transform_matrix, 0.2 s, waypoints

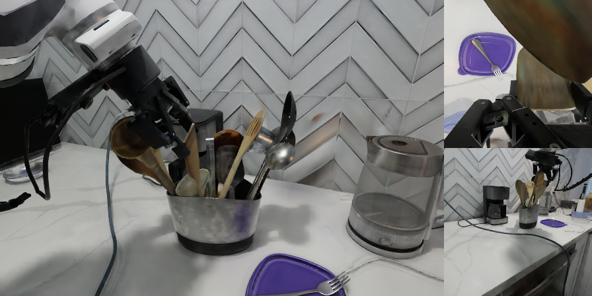R 532 -149 286, 40 -36 -84, 89 36 27, 60. Camera 224 -418 436, 78 50 -38, 54 -84 -2
matrix: -0.210 0.892 0.401 0.532 0.860 0.363 -0.358 -0.149 -0.465 0.270 -0.843 0.286; gripper: 0.060

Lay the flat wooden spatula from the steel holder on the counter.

matrix: -0.212 0.893 0.397 0.536 0.862 0.362 -0.354 -0.149 -0.460 0.267 -0.847 0.285; gripper: 0.020
